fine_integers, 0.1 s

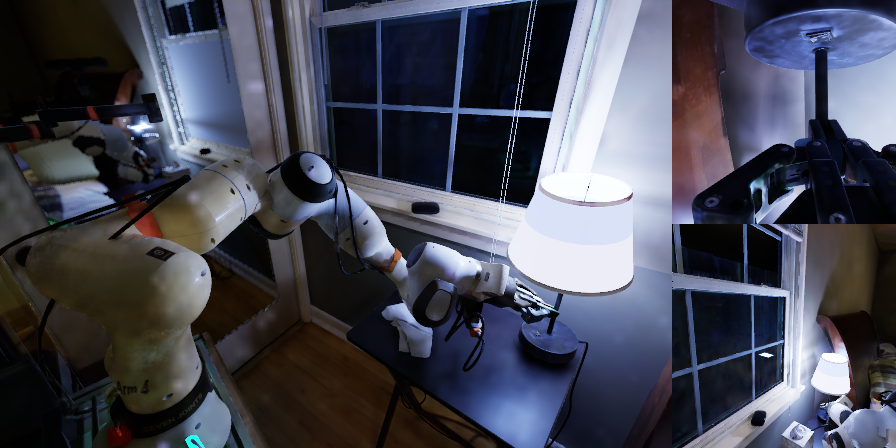R 746 -240 120, 65 -63 -43, 70 71 1, 10. Camera 38 -446 686, 49 74 -46, 81 -58 -7
74628,-24049,12006,7840,18911,-4837,1011

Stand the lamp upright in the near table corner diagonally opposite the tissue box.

68709,-24368,12121,9030,18704,-5631,0
